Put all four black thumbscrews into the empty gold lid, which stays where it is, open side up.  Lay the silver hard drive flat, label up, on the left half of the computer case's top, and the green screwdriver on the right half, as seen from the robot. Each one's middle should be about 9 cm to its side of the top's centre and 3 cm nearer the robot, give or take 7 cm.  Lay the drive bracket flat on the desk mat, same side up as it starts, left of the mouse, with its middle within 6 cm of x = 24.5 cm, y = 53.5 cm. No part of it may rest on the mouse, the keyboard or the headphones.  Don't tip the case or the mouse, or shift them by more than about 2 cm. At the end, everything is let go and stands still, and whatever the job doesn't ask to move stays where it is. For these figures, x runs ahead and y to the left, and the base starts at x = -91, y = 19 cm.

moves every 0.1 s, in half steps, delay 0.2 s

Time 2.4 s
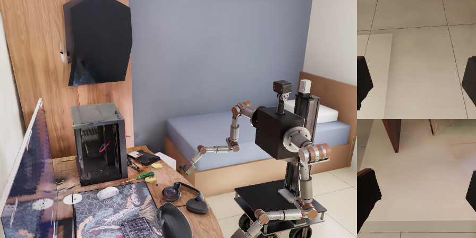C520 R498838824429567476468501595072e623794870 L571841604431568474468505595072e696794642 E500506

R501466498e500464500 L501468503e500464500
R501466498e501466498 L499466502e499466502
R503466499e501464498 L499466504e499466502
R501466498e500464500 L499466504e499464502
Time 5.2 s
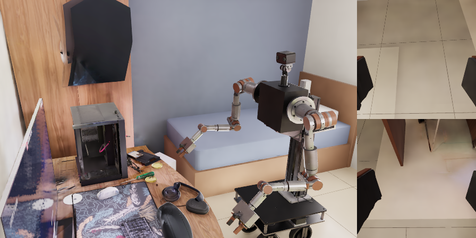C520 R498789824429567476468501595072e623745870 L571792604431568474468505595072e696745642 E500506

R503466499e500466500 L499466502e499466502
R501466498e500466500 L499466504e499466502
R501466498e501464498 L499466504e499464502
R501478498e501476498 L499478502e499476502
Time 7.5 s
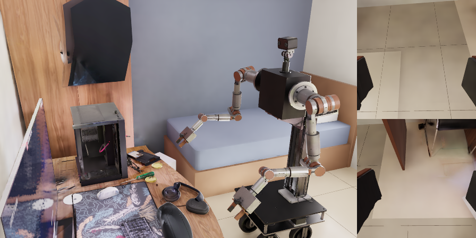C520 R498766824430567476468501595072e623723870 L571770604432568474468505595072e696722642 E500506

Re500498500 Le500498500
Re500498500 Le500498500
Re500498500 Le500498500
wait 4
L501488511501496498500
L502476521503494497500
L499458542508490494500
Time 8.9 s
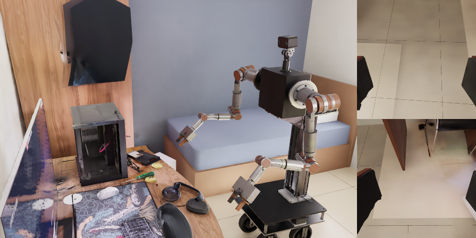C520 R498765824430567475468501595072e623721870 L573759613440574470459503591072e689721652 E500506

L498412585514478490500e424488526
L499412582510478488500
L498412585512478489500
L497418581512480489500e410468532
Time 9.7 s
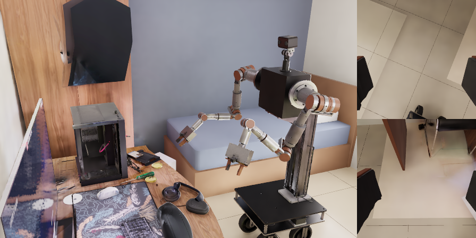C520 R498765824430567476468501595072e623721870 L575726646466588468431500572072e657714671 E500506

L497482516e474494464
L497490501
hold
hold
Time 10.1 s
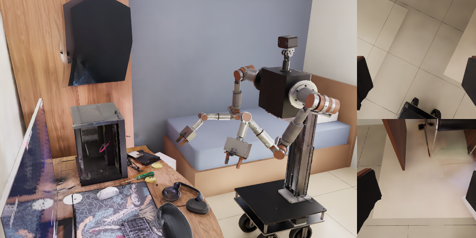C520 R498765824430567476468501595072e623721870 L575721651471590469428501569072e650710671 E500506

hold
B505501496
B510502493
B515503490
B518504490
B519504489
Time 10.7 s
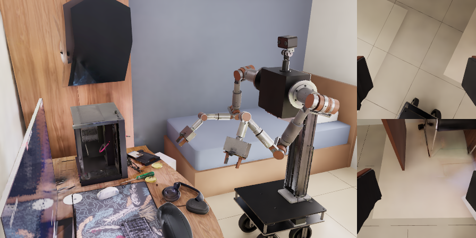C520 R497765825430567476469501595072e622721870 L573721651470590469428501570072e648710671 E500506

B518505489
B518505489
B518505489
B518504489
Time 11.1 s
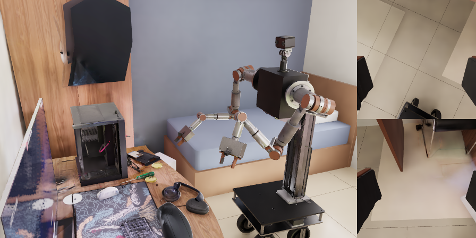C520 R494765826429567477471501596072e620721869 L567721652470590469430501571072e642710669 E500506

B519504489
B519504489
B519505489
B518505488
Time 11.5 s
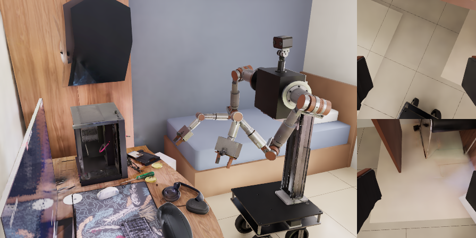C520 R491765828429567479473501596072e618721868 L560721652469590470431501572072e636710668 E500506

B518505488
B518505488
B518505488
B519505489
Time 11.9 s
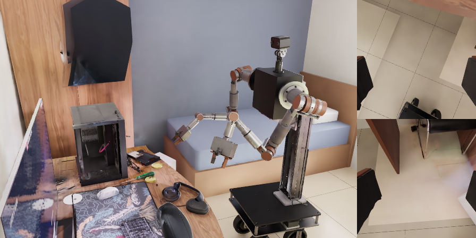C520 R489765830428567480475501597072e616721867 L554721652468590470433501574072e630710667 E500506

B519505489
B519504489
B518504489
B518504489
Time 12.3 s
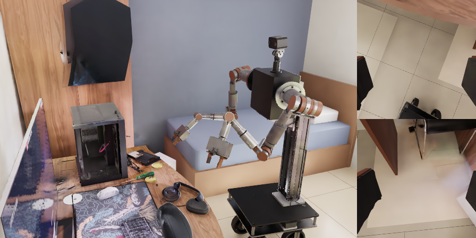C520 R486765832428567482477501597072e614721867 L547721653468590471434501575072e624710666 E500506

B518505489
B518505488
B518505488
B518505489
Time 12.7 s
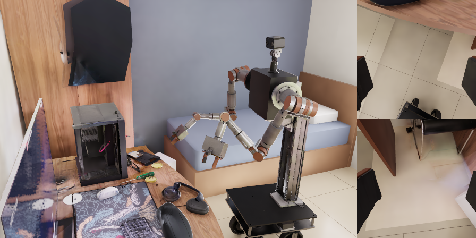C520 R483765834427567483479501598072e612721866 L541721653467590472436501577072e617710665 E500506

B518505489
B519505489
B519504489
B519504489
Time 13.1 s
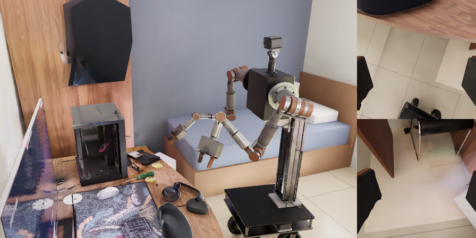C520 R480765836427567485481501598072e610721865 L534721654467590472437501578072e611710664 E500506

B518504488
B518505488
B518505488
B518505489
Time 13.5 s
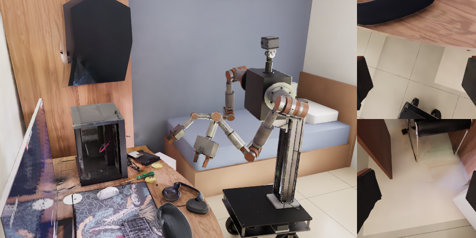C520 R477765838427567486483501598072e607721865 L528721655466590473439501579072e605710664 E500506

B518505489
B518505489
B518505489
B518505489
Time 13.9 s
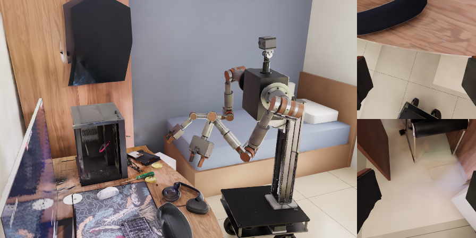C520 R475765840427567488485501599072e605721864 L521721656466590474440501580072e598710663 E500506

B519504489
B519504488
B519504488
B518504489
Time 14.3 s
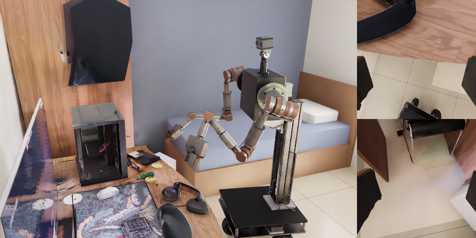C520 R472765842426567489487501599072e603721864 L515721657465590475442501582072e592710663 E500506

B518504489
B518504489
B518504489
B518504488
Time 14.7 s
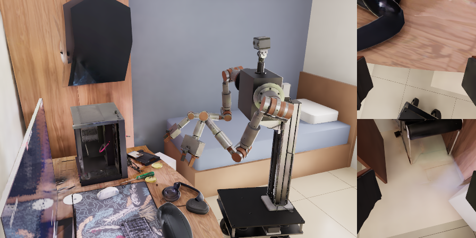C520 R469765844426567491489501599072e601721863 L508721659465590475444501583072e586710663 E500506

B519504488
B519504489
B519504489
B518504489
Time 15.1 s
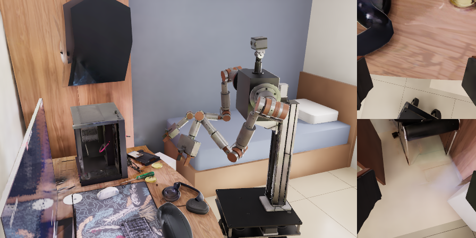C520 R467765846426567492491501600072e599721863 L502721660464590476446501584072e580710662 E500506

B518504489
B518504488
B518504488
B519503489
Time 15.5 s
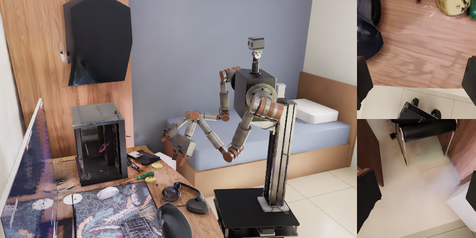C520 R464765848426567494493501600072e596721862 L496721662464590477447501585072e573710662 E500506

B519503489
B519503489
B519503489
B519503489
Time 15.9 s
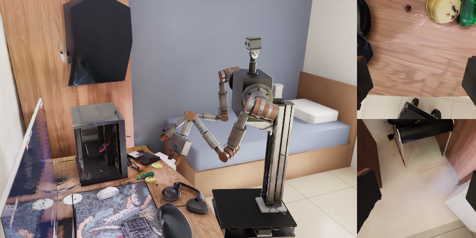C520 R462765851426567495495501600072e594721862 L489721663463590478449501586072e567710662 E500506

B519503489
B519503489
B518502488
B518502488
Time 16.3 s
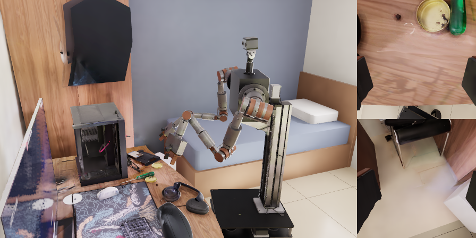C520 R459765853426567497497501600072e592721861 L483721665463590478451501587072e561710663 E500506

B518502488
B519503489
B519503489
B519503489
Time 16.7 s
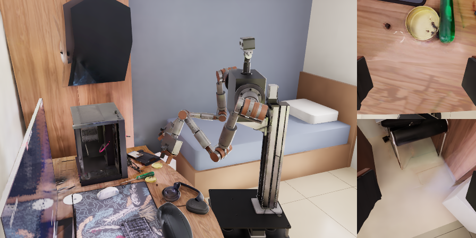C520 R457765856426567498499501600072e590721861 L477721668462590479453501588072e554710663 E500506

B519503489
B519503488
B519503489
B519503489
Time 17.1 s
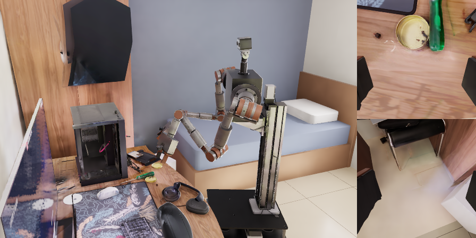C520 R455765858426567500501501600072e587721861 L471721670462590480454501589072e548710664 E500506

B514502492
B509501495
hold
hold
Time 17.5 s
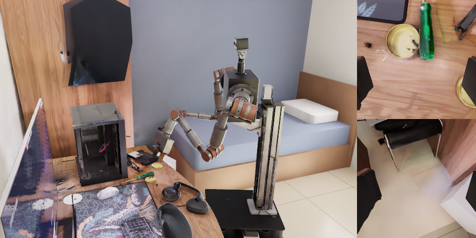C520 R452765860426567501503501600072e585721861 L465721671461590481456501590072e542710664 E500506

hold
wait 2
L484508497498498506500
L468518492495498514500
L447534482487496521491e497520430
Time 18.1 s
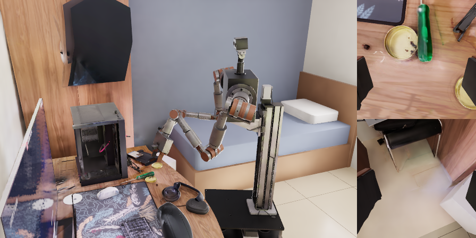C520 R452765861426567501503501600072e585721861 L463721672460590481456500590072e541711663 E500506

L431544477483496527491e490520412
L433542475483498527492
L441538479485496525494
L457528484489496519495e492504454
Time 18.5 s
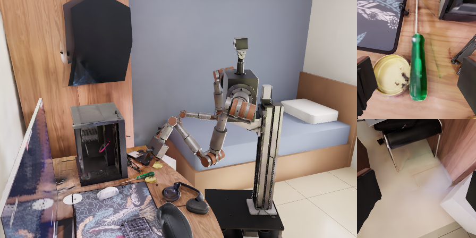C520 R452765861426567501503501600072e585721861 L451728669446579472453499588063e541714652 E500506

L473518489492498510500e486500461
L486506495496502504500
hold
hold
